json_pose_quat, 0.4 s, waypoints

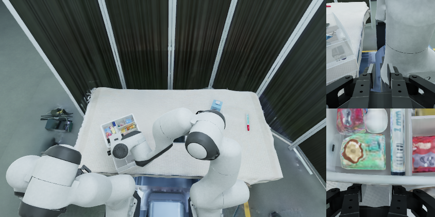R 271 280 157, 38 28 -88, 43 -90 -9, 34. L 77 380 189, -7 -89 -46, -100 8 0, 20. Camera -161 -24 1243, 56 3 -83, 3 -100 -2
{"right": {"position": [0.271, 0.280, 0.157], "rotation": [0.098, -0.948, -0.205, -0.222], "gripper": 0.034}, "left": {"position": [0.077, 0.380, 0.189], "rotation": [0.382, 0.580, -0.626, 0.354], "gripper": 0.020}}

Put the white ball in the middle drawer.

{"right": {"position": [0.268, 0.280, 0.154], "rotation": [0.097, -0.948, -0.203, -0.224], "gripper": 0.000}, "left": {"rotation": [0.382, 0.580, -0.627, 0.355]}}
